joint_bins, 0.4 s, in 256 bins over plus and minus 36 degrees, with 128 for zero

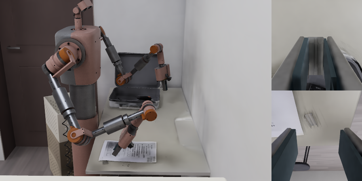R joints 129 -57 -105 -83 49 145 16, 283 -465 80, -53 0 -85, 1 -100 -1, 33. L joints -118 -102 111 -106 0 126 5, 509 271 151, 17 -7 -98, -47 -88 -2, 11. Camera 518 -1776 879, -10 93 -34, 99 10 0

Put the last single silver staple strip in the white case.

128 128 128 128 128 128 128 106 144 128 69 103 172 160 150 0
